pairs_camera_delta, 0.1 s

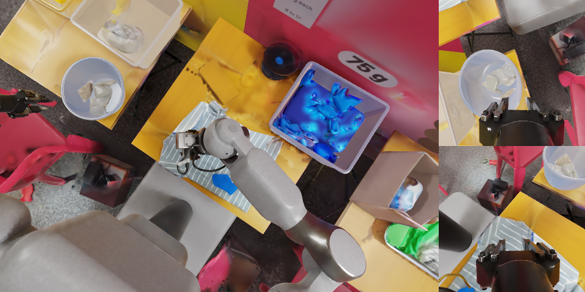R -129 5 874, -47 8 88, -6 -100 6, 32. L -561 -135 842, 21 -14 97, -73 63 25, 35. Camera 972, 0 -6 -100

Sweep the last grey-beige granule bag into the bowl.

done
